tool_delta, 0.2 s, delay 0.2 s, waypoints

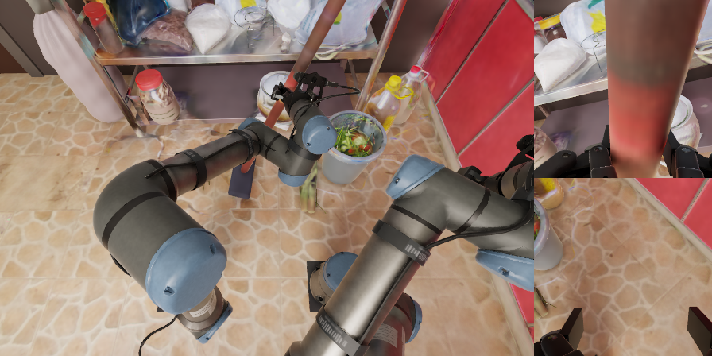R 465 557 269, 28 90 34, 75 2 -66, 87. L 57 602 665, -18 36 92, 95 31 7, 42. Camera 1165, -1 87 50, 100 1 0

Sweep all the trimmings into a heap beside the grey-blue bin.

R500500500500500500500 L481386546496502501460
